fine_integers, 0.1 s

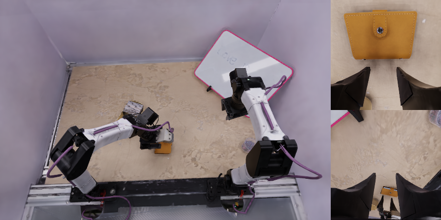R 292 -306 164, 11 -20 -97, -98 -20 -7, 42. L 220 45 24, -4 -40 -92, -100 9 0, 57. Camera -86 -27 938, 47 0 -88, -4 -100 -2
29185,-30626,16431,23487,-19316,3266,4224,22005,4531,2418,18921,-20804,3906,5668

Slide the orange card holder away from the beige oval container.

27559,-30009,16366,23141,-19577,2214,4154,21980,4553,2394,18921,-20804,3911,5616
